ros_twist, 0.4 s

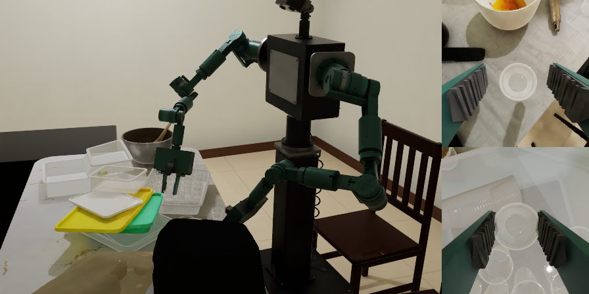R 498 -25 71, 28 33 -90, 77 -64 0, 41. L 390 340 62, 32 -46 -83, -82 -57 0, 62. Camera 902 1676 888, -32 -88 -34, -94 34 0

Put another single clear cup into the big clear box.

right_twist: {linear: {x: 0.001, y: 0.000, z: -0.043}, angular: {x: 0.00, y: 0.00, z: 0.00}}
right_gripper: {position: 0.040}
left_twist: {linear: {x: 0.001, y: 0.000, z: -0.031}, angular: {x: 0.00, y: 0.00, z: 0.00}}
left_gripper: {position: 0.062}
